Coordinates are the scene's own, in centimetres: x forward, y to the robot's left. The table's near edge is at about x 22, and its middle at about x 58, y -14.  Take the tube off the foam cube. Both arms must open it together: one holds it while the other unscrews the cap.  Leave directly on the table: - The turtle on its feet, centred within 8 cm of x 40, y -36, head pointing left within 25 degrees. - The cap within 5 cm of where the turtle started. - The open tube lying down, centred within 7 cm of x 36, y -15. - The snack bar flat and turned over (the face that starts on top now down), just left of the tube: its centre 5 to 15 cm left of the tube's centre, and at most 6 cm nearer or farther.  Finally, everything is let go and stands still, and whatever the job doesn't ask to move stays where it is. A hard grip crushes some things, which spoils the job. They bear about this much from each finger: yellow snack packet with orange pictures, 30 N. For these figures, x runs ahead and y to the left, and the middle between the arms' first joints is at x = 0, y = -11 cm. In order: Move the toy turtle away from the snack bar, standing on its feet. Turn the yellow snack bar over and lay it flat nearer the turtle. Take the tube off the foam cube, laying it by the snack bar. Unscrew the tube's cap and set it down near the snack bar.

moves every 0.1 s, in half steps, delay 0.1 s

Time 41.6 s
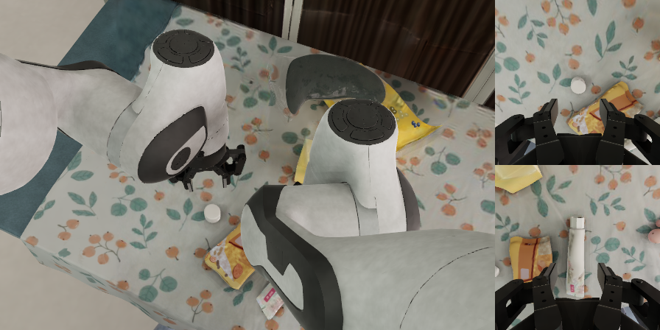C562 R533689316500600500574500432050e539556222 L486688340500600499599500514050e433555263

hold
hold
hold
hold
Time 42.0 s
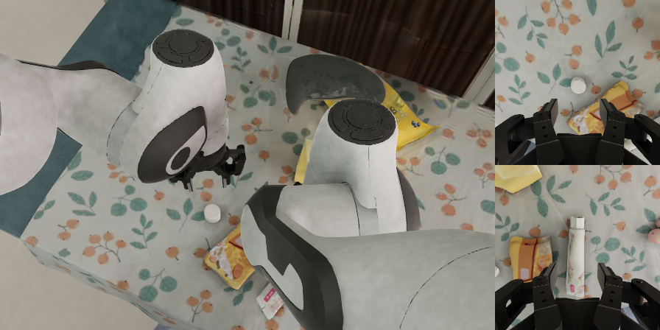C562 R533689316500600500574500432050e539556222 L486688340500600499599500513050e433555263

hold
hold
hold
hold
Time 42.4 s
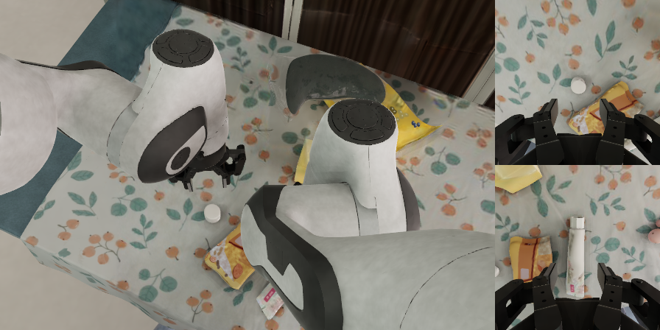C562 R533689316500600500574500432050e539556222 L486688340500600499599500513050e433555263

hold
hold
hold
hold
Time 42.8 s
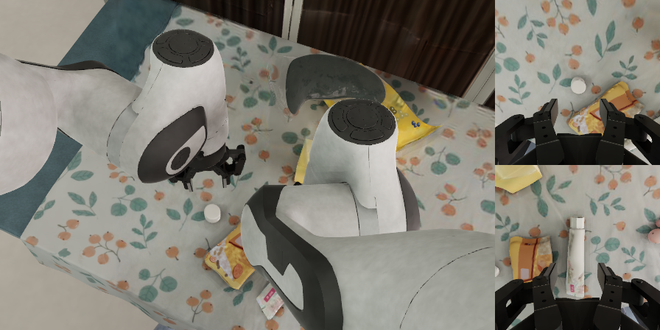C562 R533689316500600500574500432050e539556222 L486688340500600499599500513050e433555263

done
